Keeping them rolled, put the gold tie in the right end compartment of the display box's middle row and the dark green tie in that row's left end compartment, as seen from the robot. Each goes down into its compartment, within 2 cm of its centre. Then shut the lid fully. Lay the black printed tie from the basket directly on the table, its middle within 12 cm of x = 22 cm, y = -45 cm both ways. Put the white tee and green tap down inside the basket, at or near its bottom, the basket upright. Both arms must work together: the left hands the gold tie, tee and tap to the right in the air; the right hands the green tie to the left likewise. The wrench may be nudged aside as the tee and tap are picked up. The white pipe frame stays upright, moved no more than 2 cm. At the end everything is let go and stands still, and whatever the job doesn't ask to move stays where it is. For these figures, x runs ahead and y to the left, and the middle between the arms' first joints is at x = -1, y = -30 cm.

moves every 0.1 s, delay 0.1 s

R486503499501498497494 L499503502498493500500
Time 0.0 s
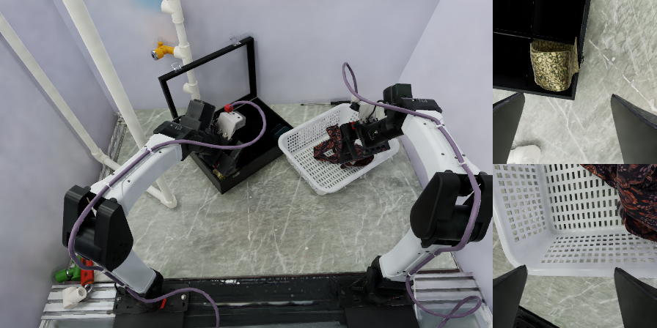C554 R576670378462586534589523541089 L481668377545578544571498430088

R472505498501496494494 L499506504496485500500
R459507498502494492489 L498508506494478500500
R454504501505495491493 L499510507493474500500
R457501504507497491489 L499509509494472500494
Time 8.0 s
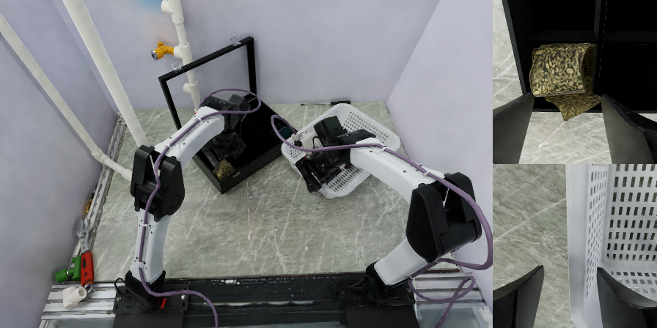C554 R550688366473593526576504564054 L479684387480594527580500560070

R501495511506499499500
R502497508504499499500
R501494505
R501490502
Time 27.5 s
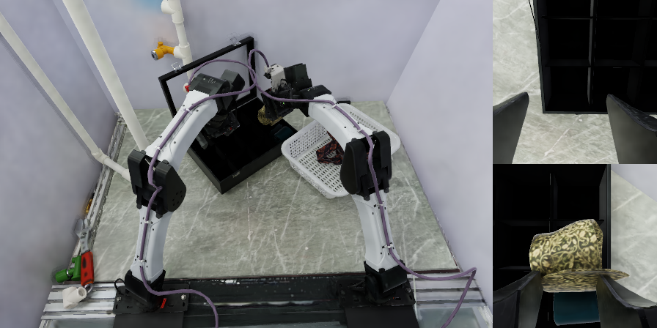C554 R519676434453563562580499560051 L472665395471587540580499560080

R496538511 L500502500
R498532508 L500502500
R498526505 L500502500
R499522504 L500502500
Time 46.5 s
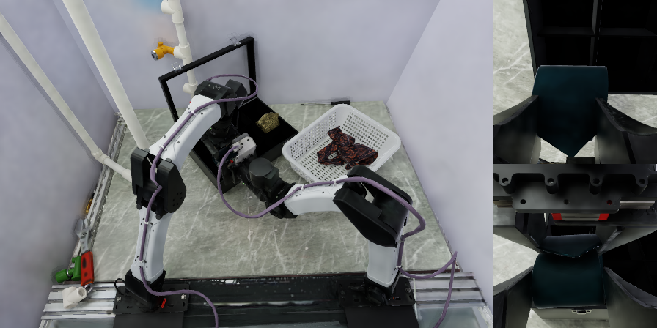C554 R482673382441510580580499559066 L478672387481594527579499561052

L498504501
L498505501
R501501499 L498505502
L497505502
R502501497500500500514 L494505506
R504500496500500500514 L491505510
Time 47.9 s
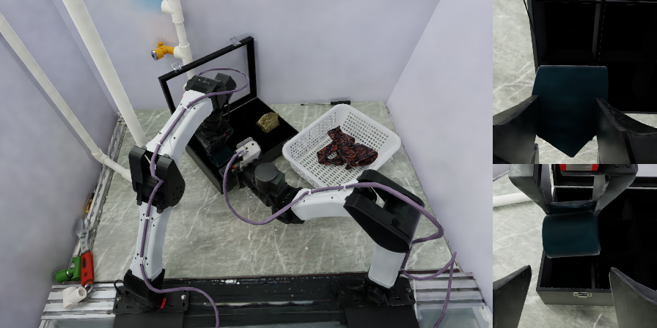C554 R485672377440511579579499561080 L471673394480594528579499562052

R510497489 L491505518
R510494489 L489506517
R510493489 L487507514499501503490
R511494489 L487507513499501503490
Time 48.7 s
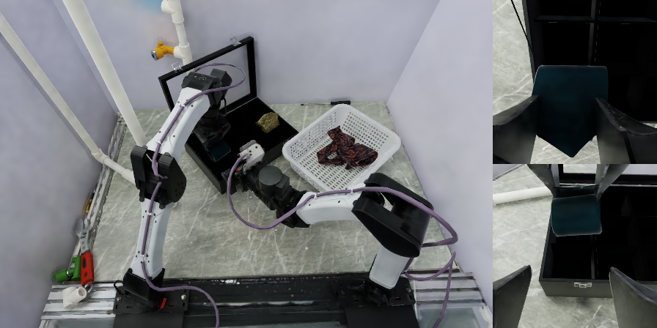C554 R487671374439511579579498561080 L469673399480593530579498561052

R506497495 L494506506
R507498495 L494506506
R505497496 L494505505
R503497498 L495504504
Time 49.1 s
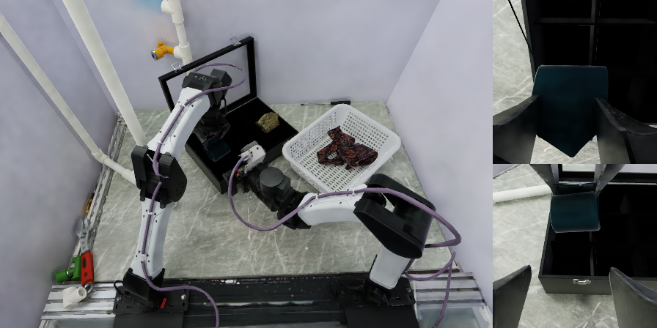C554 R488671373440511579580498561080 L468674400479593530580499560052

R501497500 L498501502
hold
hold
hold
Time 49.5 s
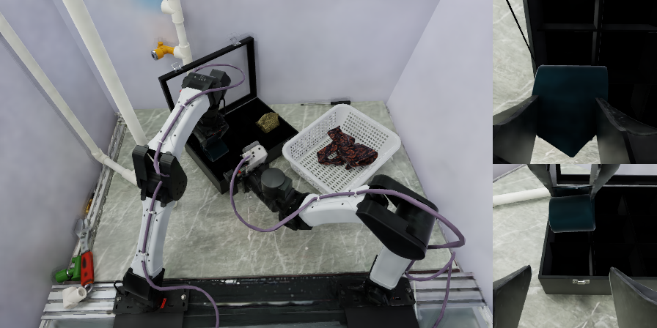C554 R489670373441510580580499560080 L467674401478593529580500560052

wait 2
L496510506501499500490
L491520512
L489532514
L489536515503499500490
L493535513504500499490
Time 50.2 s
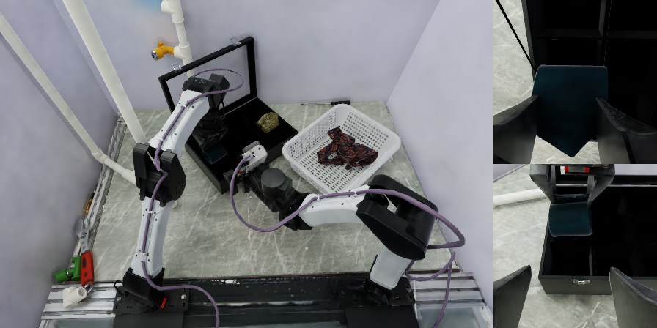C554 R489670373441510580580499560080 L465681402476593527579503561051

L499528512506501498490
L503517512508501498490
L506516506506501497490
L508511503504501496490
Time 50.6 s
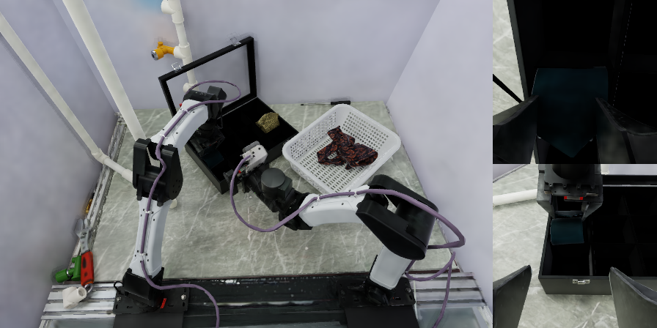C554 R489670373441510580580499560080 L462693404474592527579504561051

L507504502504501496490
L508497502504501496490
L508495501504500496490
L508493501504500496490
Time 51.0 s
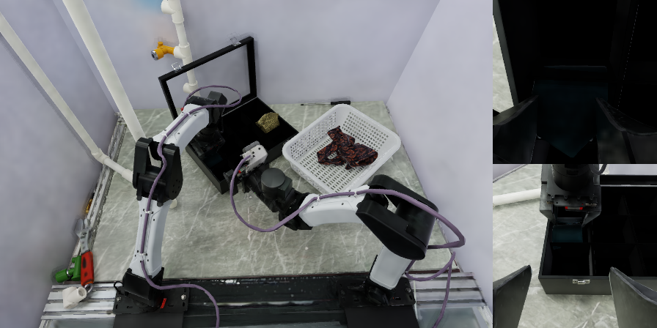C554 R489670373441510580580499560080 L462697404473592528579504561051

L507493501504500496490
L507493502503500496514
L507493501503500496500
L507493502503500496500
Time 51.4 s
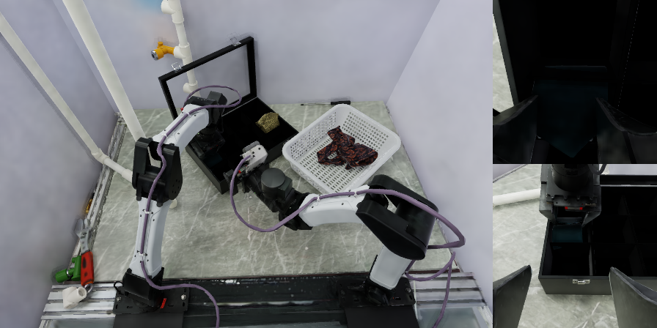C554 R489670373441510580580499560080 L462696405474592529579503561057

L504495499501500498491
L503495498501500498489
L502496499500500498491
L501497499
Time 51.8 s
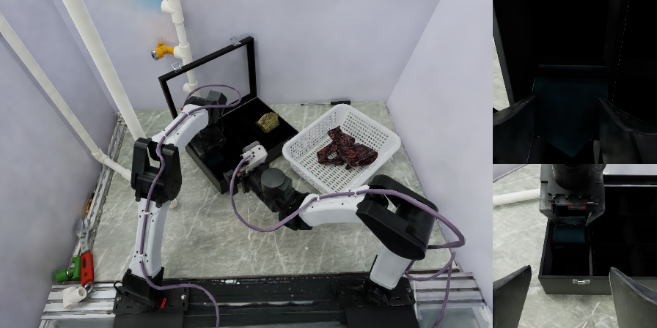C554 R489670373441510580580499560080 L463696405476592530579501561056

L501497500
L502497500
L501497500
L501495500500500500505
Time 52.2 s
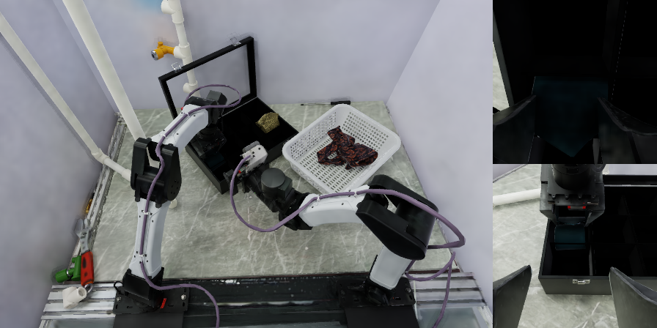C554 R489670373441510580580499560080 L463696405477592530579500561055

L500492500500500500505
L500484500501500500505
L499476501
R501501500 L499467501501501502500
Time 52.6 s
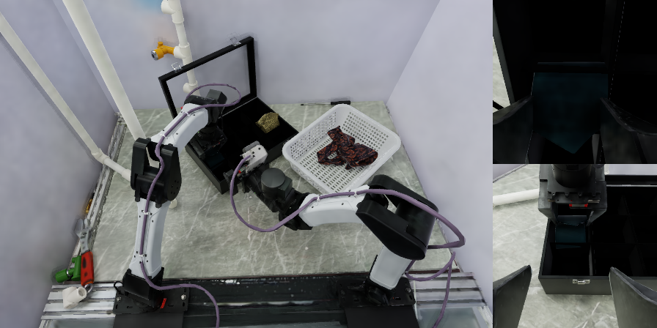C554 R489670373441510580580499560080 L464694405478593530580500561060

R502501500 L498461502501503504500
R509500502499499498500 L498465502500507508505
R515499505498498497500 L497475499498512513505
R527497510496497496500 L496491496495516519507
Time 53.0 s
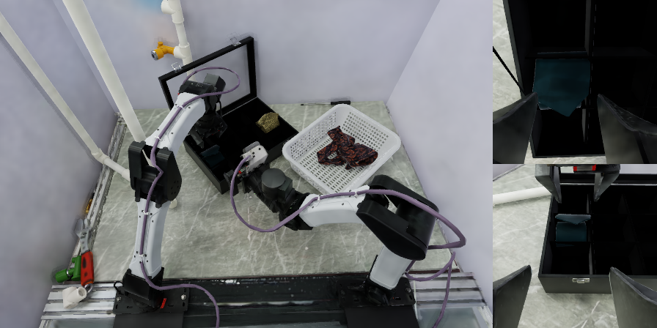C554 R489670372440511579580499560080 L465678407480591537581494559063

R535496515496496494500 L494505496492519525500
R542500516494495492500 L492513499491521528506
R542504514493493491500 L490513501492522529500
R541507511492491489500 L489509502493522529506
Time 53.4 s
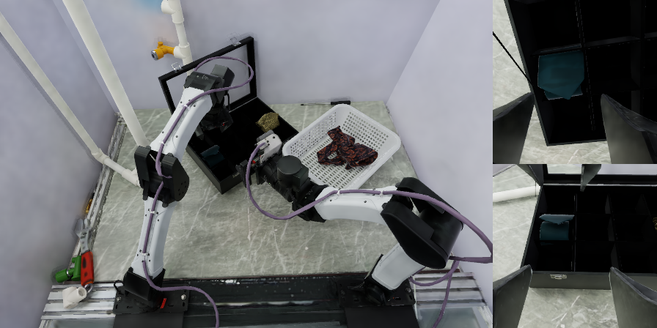C554 R500666377439514578579499561080 L468671407475587542590504544070

R541510510492490488500 L488503504495522529500
R541511509491489488500 L490500508496522529506
R539508509492489488500 L491502508496522529500
R538503509492489489500 L491503509496522529506
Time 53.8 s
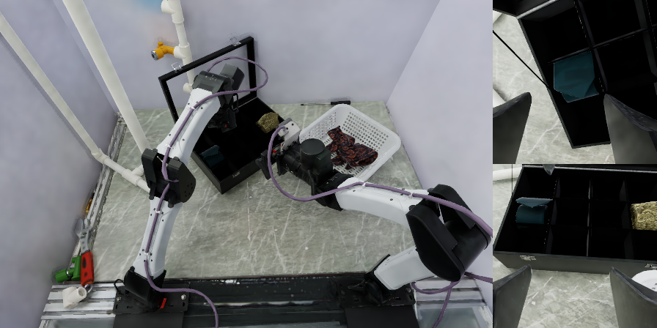C554 R514667382438525574576498565080 L468667407469582548594521525076

R536496511494488490500 L492504509496522530500
R536491513495488492500 L493500512498522529506
R537491513495488492500 L495490514501523527500
R537494511494488492500 L495480516503523525506
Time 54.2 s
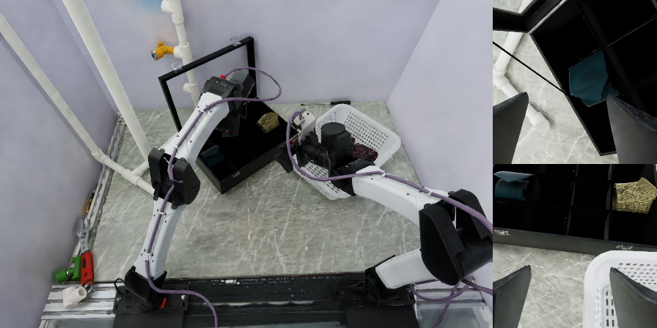C554 R528667386436535568572498569080 L468669407462578550590543502082

R537496510494487491500 L495472517505523524500
R538500511493487491500 L493467521506522523500
R538506511492487491500 L491468523506522524500
R539513511490488491500 L489467527505522524500
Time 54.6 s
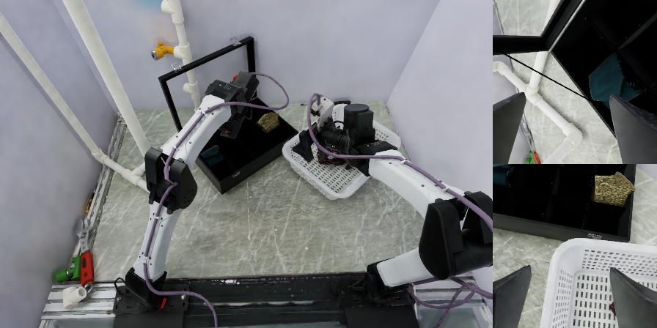C554 R541662391434541563567495574080 L468663409462571560580557483086

R539514509490488491500 L486466529504522524500
R539512509490488492500 L485463532505522524500
R540510509491488492500 L483462532504522524500
R540510508491487493500 L479461533504521524500
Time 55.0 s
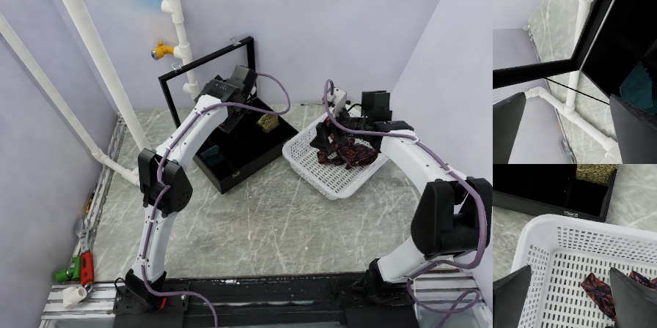C554 R554663396435551556563495578080 L468655414466563570563570467086

R541511506490488493500 L478460534504520524500
R538511504490488494505 L481464532504520522500
R532511502490489495505 L486469529503519520500
R526510499491490497500 L490475525502517517500
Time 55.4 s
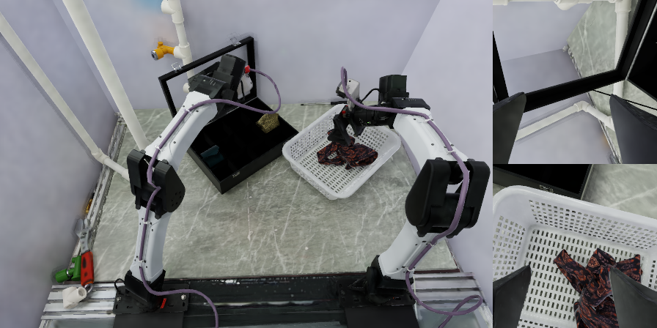C554 R567663402436560549557494582082 L462644421469555577541581458086

R515510495492491499500 L494482520502512512500
R512509495493492500500 L495485518502509510500
R511508496493494501500 L495486516503508508500
R511506500494495501500 L494484516504507507500
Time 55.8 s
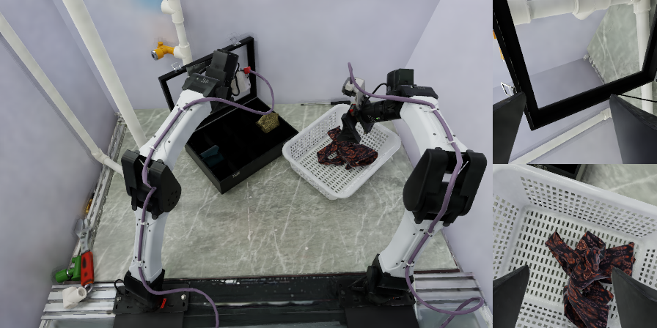C554 R573664402437565542552495585084 L460640425474553580526584453086

R512507500495496502500 L493483516505506506500
R510507499495496502500 L493483515505505506500
R510507499495496502500 L493483514505504505500
R509506501495496502500 L494482513505504505500
